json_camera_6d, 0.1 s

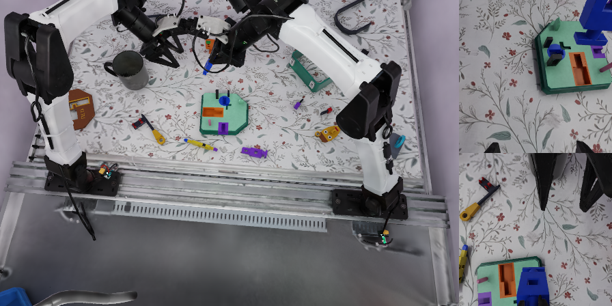R -38 -237 762, -60 21 77, 14 -92 36, 9. L -146 -267 843, 64 45 62, -16 87 -47, 53. Camera 854, 1 -31 -95
{"right": {"position": [-0.038, -0.237, 0.762], "rotation": [-0.787, -0.323, -0.526, 0.141, -0.924, 0.355], "gripper": 0.009}, "left": {"position": [-0.146, -0.267, 0.843], "rotation": [0.751, -0.207, -0.627, -0.155, 0.867, -0.473], "gripper": 0.053}}

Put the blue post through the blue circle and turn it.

{"right": {"position": [-0.010, -0.211, 0.770], "rotation": [-0.907, -0.229, -0.353, 0.110, -0.939, 0.327], "gripper": 0.000}, "left": {"position": [-0.145, -0.265, 0.844], "rotation": [0.750, -0.210, -0.627, -0.159, 0.863, -0.479], "gripper": 0.054}}
